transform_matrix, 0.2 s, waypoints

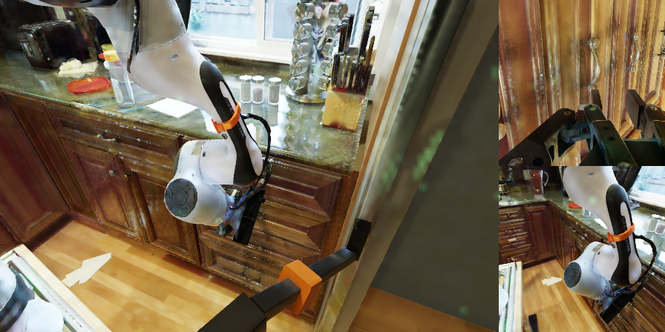R 503 -116 -191, 63 9 -77, -76 -11 -64, 31. Camera 57 -448 413, 67 44 -60, 55 -84 0
matrix: 0.143 -0.761 0.633 0.503 -0.990 -0.111 0.089 -0.116 0.002 -0.639 -0.769 -0.191; gripper: 0.031

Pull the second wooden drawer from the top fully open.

matrix: 0.149 -0.761 0.632 0.528 -0.989 -0.116 0.094 -0.112 0.002 -0.639 -0.769 -0.219
